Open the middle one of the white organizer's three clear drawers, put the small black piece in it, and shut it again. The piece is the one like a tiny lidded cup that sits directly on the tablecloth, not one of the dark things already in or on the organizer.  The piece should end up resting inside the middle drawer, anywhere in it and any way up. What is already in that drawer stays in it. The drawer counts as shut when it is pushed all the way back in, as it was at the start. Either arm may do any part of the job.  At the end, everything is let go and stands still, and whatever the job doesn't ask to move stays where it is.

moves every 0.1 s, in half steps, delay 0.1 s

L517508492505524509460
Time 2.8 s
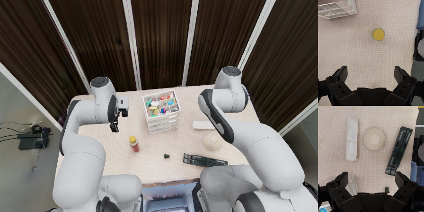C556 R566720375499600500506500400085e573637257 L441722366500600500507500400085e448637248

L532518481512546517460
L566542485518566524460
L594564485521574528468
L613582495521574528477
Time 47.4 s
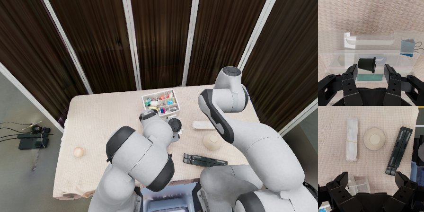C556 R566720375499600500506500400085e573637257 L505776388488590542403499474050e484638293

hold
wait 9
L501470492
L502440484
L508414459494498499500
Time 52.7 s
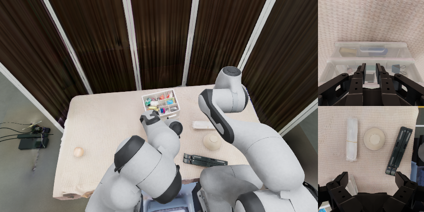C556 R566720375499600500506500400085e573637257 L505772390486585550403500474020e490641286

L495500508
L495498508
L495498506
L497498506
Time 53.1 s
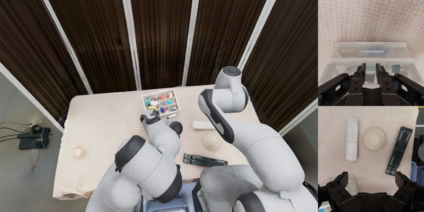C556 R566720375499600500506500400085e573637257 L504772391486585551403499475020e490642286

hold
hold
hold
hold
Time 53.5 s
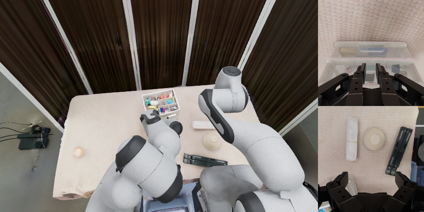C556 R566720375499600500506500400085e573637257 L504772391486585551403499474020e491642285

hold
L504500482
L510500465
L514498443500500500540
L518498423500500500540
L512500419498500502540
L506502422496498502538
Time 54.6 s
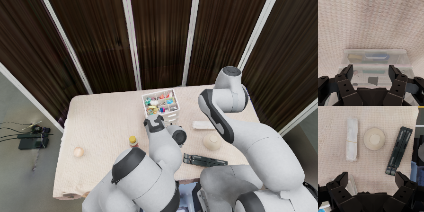C556 R566720375499600500506500400085e573637257 L509770382488584554403501477067e489641276

L487510474494496501500
L489512475494496501500
L490510475494498501500
L494508481
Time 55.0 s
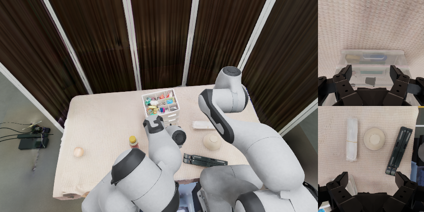C556 R566720375499600500506500400085e573637257 L508770381487584553403501475070e488641275

L497504490
L500502496
hold
hold
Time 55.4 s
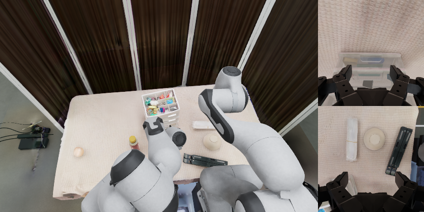C556 R566720375499600500506500400085e573637257 L507771379486584552403500474070e488641274

hold
hold
hold
hold
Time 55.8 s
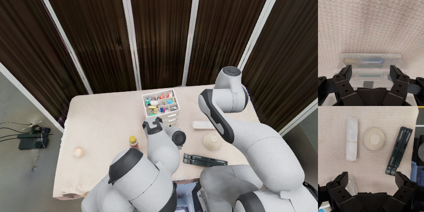C556 R566720375499600500506500400085e573637257 L507771378486585551403500475070e487640275

hold
hold
hold
hold
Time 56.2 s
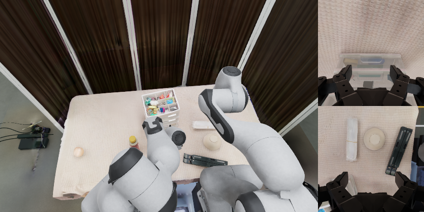C556 R566720375499600500506500400085e573637257 L507771378486585551403500475070e487640275

hold
hold
hold
hold
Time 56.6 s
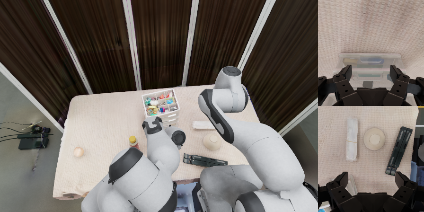C556 R566720375499600500506500400085e573637257 L507771379486585551403500474070e487640275

hold
hold
hold
hold
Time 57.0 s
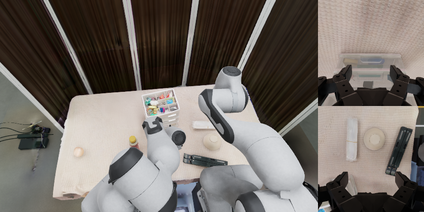C556 R566720375499600500506500400085e573637257 L507771378486585551403500475070e487640275

done
